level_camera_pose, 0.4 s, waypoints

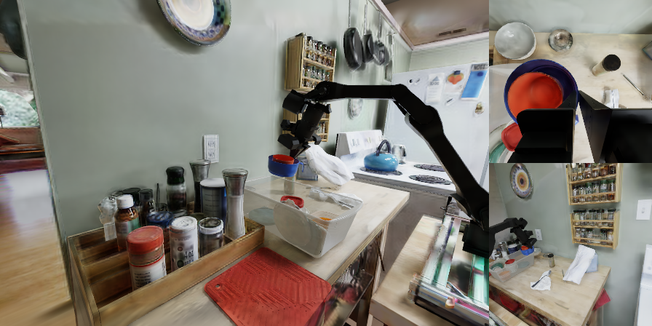R 178 128 739, -27 90 34, 74 -3 67, 2. Camera 317, 0 20 98, 100 -1 0
R544532435473590534574497567002

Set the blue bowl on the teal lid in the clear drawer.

R528532416466586539574498567000
